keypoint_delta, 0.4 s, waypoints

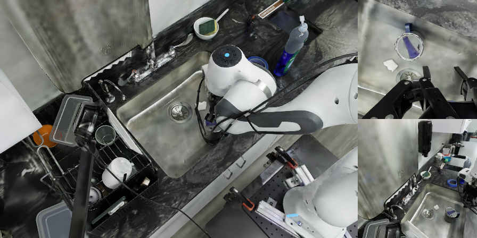R 133 883 473, 6 99 9, -48 10 -87, 34. Camera 1209, 0 89 46, 100 -1 0

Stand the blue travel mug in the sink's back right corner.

R550665568512503470528494471
